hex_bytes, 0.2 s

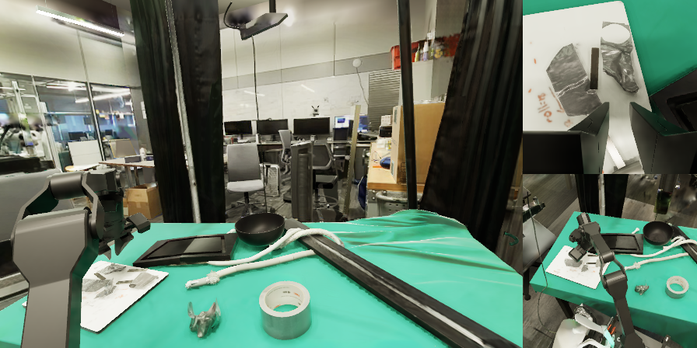R -426 332 582, -31 91 29, 57 -7 82, 17. Camera 397, -1 21 98, 100 5 0

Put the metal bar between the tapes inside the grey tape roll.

8A06E48C68327D982BCA3
